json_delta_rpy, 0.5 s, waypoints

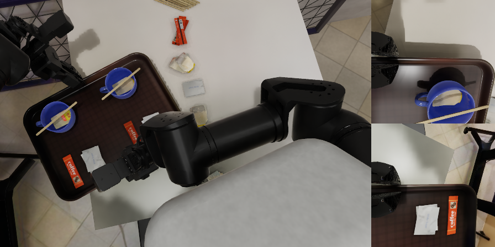R 211 213 73, -7 47 -88, 93 35 11, 12. L 492 310 73, -13 -33 -93, -91 -34 25, 11. Camera 163 45 875, 19 -3 -98, -16 -99 0

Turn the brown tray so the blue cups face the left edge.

{"right": {"position": {"x": 18.3, "y": -107.2, "z": 3.2}, "rotation": {"roll": 0.0, "pitch": 0.2, "yaw": 33.0}, "grip": 0.00}, "left": {"position": {"x": -78.7, "y": 32.0, "z": 2.9}, "rotation": {"roll": -0.3, "pitch": 0.0, "yaw": 33.3}, "grip": 0.00}}
